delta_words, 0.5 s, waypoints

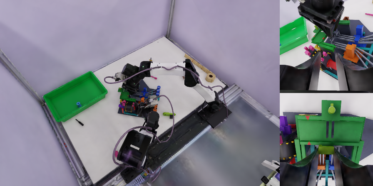R -61 950 648, -46 88 8, 17 0 99, 29. L -11 906 530, -37 3 93, 88 32 34, 33. Camera 1055, 0 83 55, 100 0 0

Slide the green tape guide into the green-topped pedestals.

R right 11 down 4 near 4 tipleft 2 close 29 L tipaway 0 close 1
